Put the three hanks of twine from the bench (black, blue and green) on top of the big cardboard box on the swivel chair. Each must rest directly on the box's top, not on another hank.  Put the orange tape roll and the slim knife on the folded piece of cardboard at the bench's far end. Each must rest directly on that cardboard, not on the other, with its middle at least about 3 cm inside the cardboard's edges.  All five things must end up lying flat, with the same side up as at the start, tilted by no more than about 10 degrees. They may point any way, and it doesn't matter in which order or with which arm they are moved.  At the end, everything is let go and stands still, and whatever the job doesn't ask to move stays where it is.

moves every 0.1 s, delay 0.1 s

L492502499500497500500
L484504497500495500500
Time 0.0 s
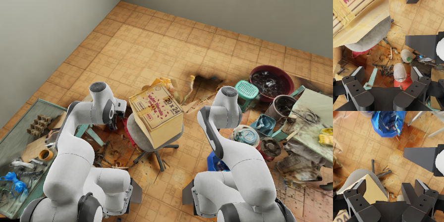C561 R571747360501600496500496400085e569659245 L433746365502600498496498400085e428660248

L468509495500489500500
L454514492500485500500
L436521488500479501493
L426526484501476502493
L419529482501473502490
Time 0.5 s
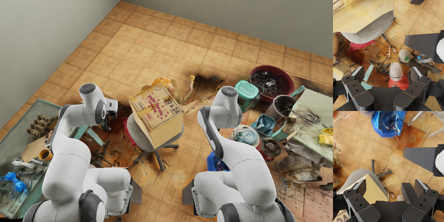C561 R571747360501600496500496400085e569659245 L417749363503600498514498401078e431659248

L418531481500472502500
L418533481500472501493
L418535482499472501500
L417538484498472501493
L416540484497471501500
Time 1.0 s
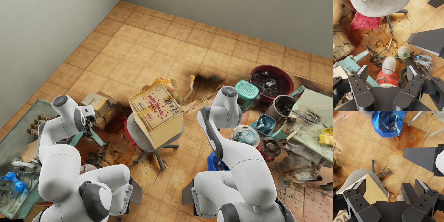C561 R571747360501600496500496400085e569659245 L386758356502600503548501412071e434658253

L416542485496472501493
L415542485495472501500
L414542485495472501493
L413543485495472501500
L413545485495473501494
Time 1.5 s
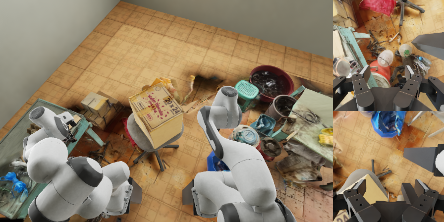C561 R571747360501600496500496400085e569659245 L356771349501600504575502434061e427653270

L415547485495473500500
L416549486496473499494
L416551486496473499500
L416554485496474500493
L416556483496475500500
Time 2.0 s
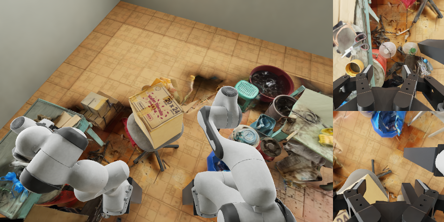C561 R571747360501600496500496400085e569659245 L327786343500600503593501464054e411655294

L420558483496477500494
L423559483496479500500
L435557487497483500500
L446555491498486500500
L462548496499490500500
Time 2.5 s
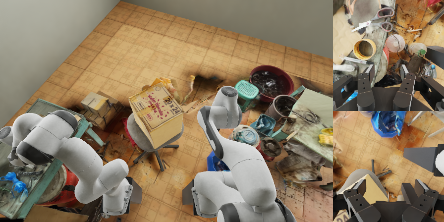C561 R571747360501600496500496400085e569659245 L303804335500600500600500491049e394667314

L473541499500493500500
L482532502500496500500
L488524503
L491518503
L493515502
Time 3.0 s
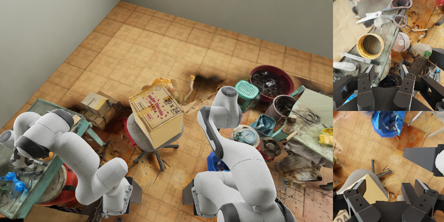C561 R571747360501600496500496400085e569659245 L297814334500600498600500496049e385676321

L494514502
L495514501
L495513501
L495511501
L495510501
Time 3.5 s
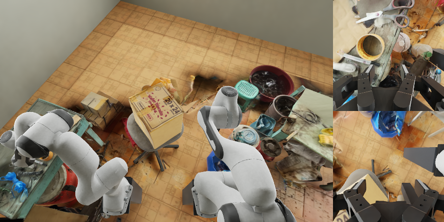C561 R571747360501600496500496400085e569659245 L296816334500600498600500497049e384677321

L495509501
L495508501
L496508501
L497506500
L498503500
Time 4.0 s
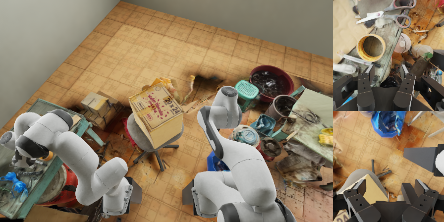C561 R571747360501600496500496400085e569659245 L295818335500600499600500497049e383678322

hold
L500498501
L501497501
L502498500
L502498500
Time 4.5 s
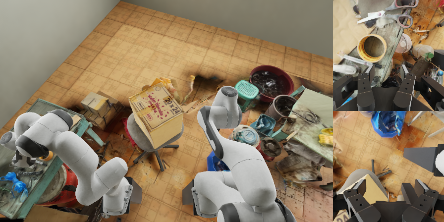C561 R571747360501600496500496400085e569659245 L295818335499600499600500497049e382680323

L502498500
L502498500
L502498500
L502498500
L502498500
L502498500
L502498500
L502498500
L502498500
L502498500
L502498500
L502498500
L501505504
L500512509
L498526515
L495539519
L492550516
L488557511
L486554505
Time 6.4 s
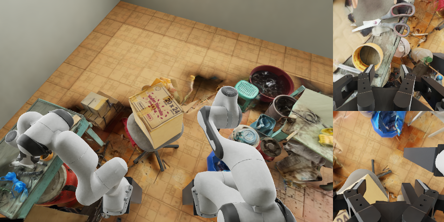C561 R571747360501600496500496400085e569659245 L297826341501600501600499497049e380683325

L485548501
L485539500
L486531500
L487524501
L488521501
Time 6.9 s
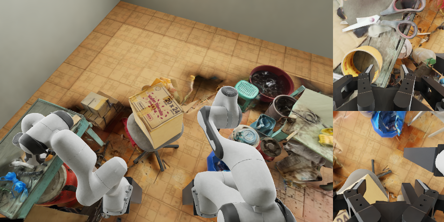C561 R571747360501600496500496400085e569659245 L296837341501600499600499497049e375691328

L489519501
L490518501
L490518501
L490518501
L490517501
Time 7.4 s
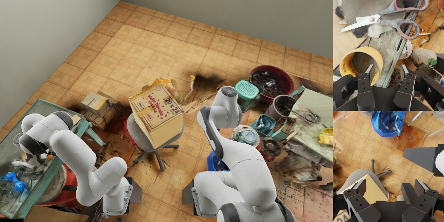C561 R571747360501600496500496400085e569659245 L296839341501600499600499497049e374693328

L490517501
L490516501
L490516500
L490515500
L491515500
L491514501
L491514501
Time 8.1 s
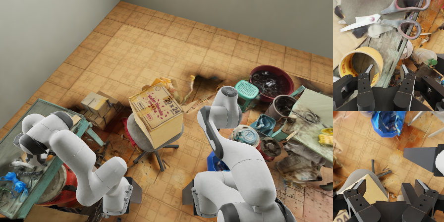C561 R571747360501600496500496400085e569659245 L296840341501600499600499497049e373694328

L492513500
L494510500
L496506500
L498501501
L500497501
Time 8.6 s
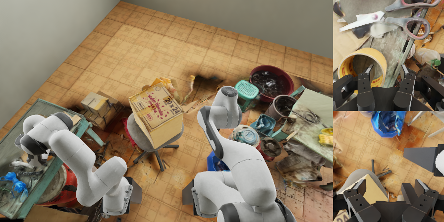C561 R571747360501600496500496400085e569659245 L293844341500600499600500497049e372698329

L501495501
L502496500
L502496500
L503496499
L503496499
L503496499
L503496499
L503496499
L503497499
L503498499
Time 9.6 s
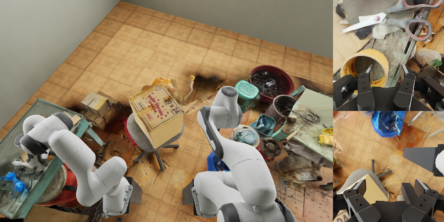C561 R571747360501600496500496400085e569659245 L293843342499600499600501497049e372698329

L504499498
L503499499
L502500499
hold
hold
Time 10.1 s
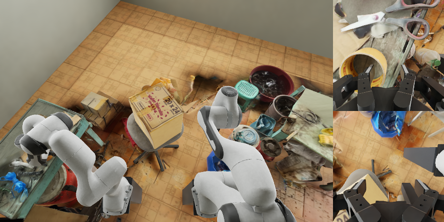C561 R571747360501600496500496400085e569659245 L294843341500600499600500497049e372697329

hold
L500500501500500500460
L500500501500499500460
L500500501500499500460
L500500501500499500468
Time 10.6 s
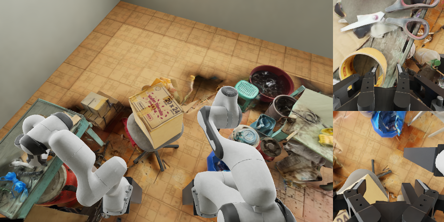C561 R571747360501600496500496400085e569659245 L294843341500600499600500497016e372697329

L500500501500499500484
L500500501500499500492
L500500501500500500494
L500500501500500500494
L500500501500500500494
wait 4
L499492500
L499484500
L500467500
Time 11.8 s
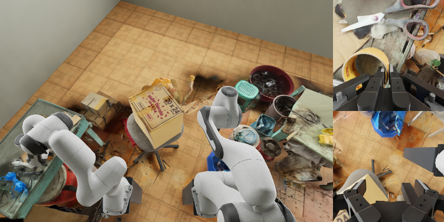C561 R571747360501600496500496400085e569659245 L293842342500600500600500497006e373695328

L501452499
L503443512
L506439526
L509456549
L511475566497501500494
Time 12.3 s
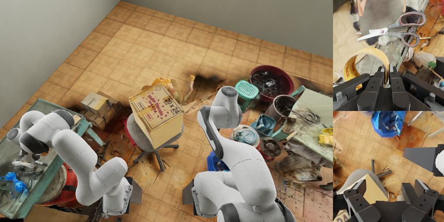C561 R571747360501600496500496400085e569659245 L293824351500600503600500498006e379688329

L509493576496501500494
L504504579495501501494
L497509580495501501494
L492513580495501502494
L489516579495501502494
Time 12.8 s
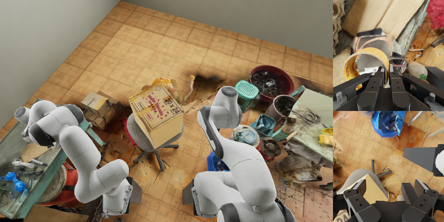C561 R571747360501600496500496400085e569659245 L301818383502600504600498499006e386689337

L487518579495501503494
L487526570495501503494
L486532561495501503494
L485539543495501503494
L484542528496501503494
